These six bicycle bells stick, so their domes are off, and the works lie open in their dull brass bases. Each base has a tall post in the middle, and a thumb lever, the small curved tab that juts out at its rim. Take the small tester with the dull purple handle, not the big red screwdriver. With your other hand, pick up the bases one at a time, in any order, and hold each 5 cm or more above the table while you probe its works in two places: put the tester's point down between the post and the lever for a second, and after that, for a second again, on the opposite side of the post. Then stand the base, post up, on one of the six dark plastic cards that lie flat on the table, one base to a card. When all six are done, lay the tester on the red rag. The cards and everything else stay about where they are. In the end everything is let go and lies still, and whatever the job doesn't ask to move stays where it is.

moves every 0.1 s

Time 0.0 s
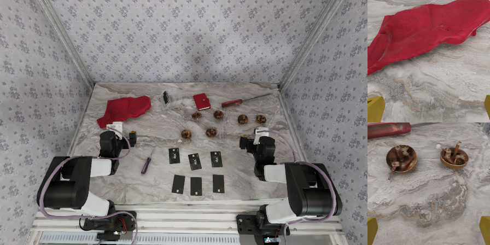C557 R589704363513547587599494488093 L426703368495547588600504504093

R502495503500500500494 L504498496499501500460
R504489506501500500494 L508497491498502500460
R508478513502500501500 L517492481497505500477
R513464522504500501500 L526486473497507500500
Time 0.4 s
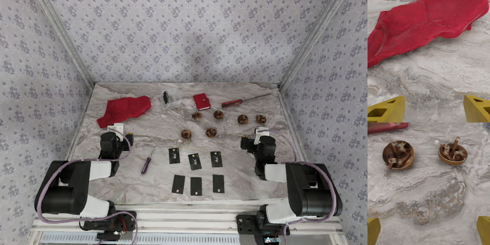C557 R590704364514549586599494487088 L429703365498549587600504501053

R511462522505499501500 L523487477497506500500
R512467524505498501500 L522492475495506500500
R513477523504497501500 L521499470492505500500
R516480528504497501500 L526499464491506500500
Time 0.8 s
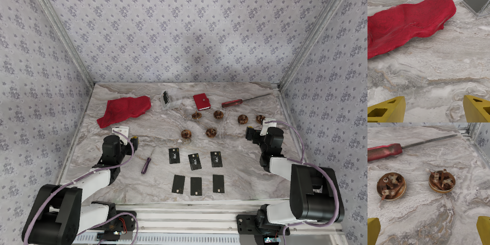C557 R596695371514544588599497486088 L438698358506551586599504490053

R511485523503497501500 L518499473493504500500
R510494524502496501500 L516504473492503501500
R512501526503496501500 L517510469490503501500
R518504533504497501500 L525507463491505501500
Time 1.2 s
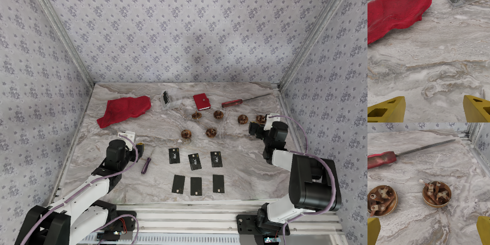C557 R600697378513546588599499486088 L446697349514555582598503482053

R513497527506497500500 L515505473494502500500
R511490527509497499500 L512508474493501501500
R509486526510496499500 L511512475493501501500
R511488527510497499500 L514511474493502501500
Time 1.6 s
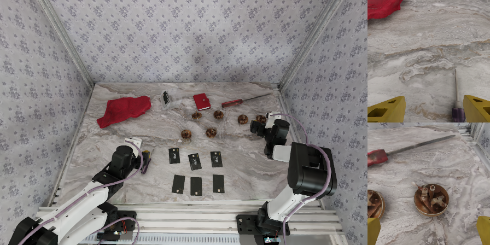C557 R604701383511546588599501487088 L453698341519560578597502474053

R510490523509497499500 L512508477495501501500
R506488519508498498500 L504505485497499501500
R504485515508498498500 L502504488497498501500
R503483513508498498500 L501503490
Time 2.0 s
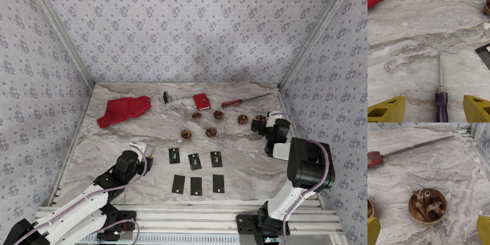C557 R605702385510544589599502487088 L457700336522563574596501471053

R503483512507498498500 L503502490498499500500
R503485511506498498500 L502501492
R503486510506499498500 L501500493
R502488508505499498500 L502501493500499500500
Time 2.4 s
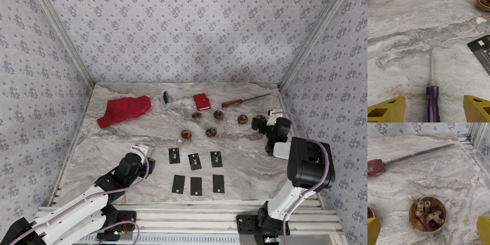C557 R606700387510541591599502488088 L459701334523564573595501469053

R501493505503499498500 L502501493
R501497502 L500501494500498501500
R501499501 L499500496
L496499499
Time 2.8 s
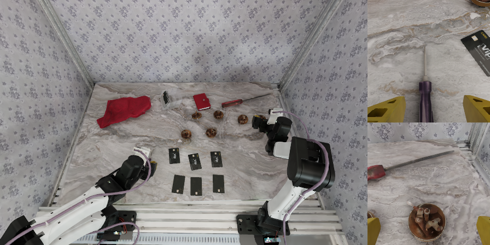C557 R606698388510538592599501489088 L461701331524565572595501468053

L495498500
L496498500
L496498501
L497498501
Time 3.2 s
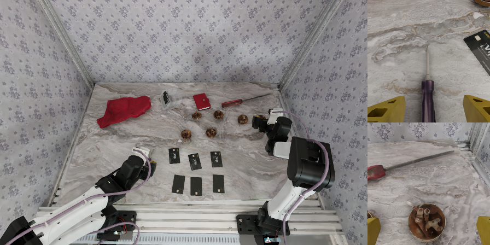C557 R606698388510538592599501489088 L460701331522565572595501470053

L498498501
L499499500
hold
hold
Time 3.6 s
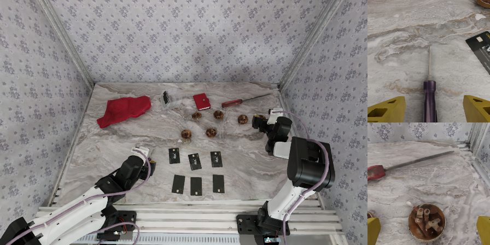C557 R606698388510538592599501489088 L459701332521565573596502471053

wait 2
R500505503500500501492 L500505500499501499494
R500509506501500500492 L498510500499501499494
R500516512502500500495 L497520500
R500518516503500500500 L498524502
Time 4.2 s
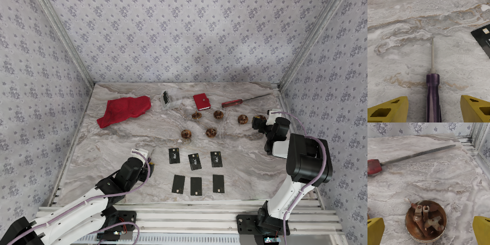C557 R607703390509540591599501489081 L457705330520567572596502472048

R499509514504500499500 L502515504502502497500
R499505514505500499500 L505508506504503496500
R500501513506500499500 L508502508506503495500
R500503514505500499500 L508501508507503495500
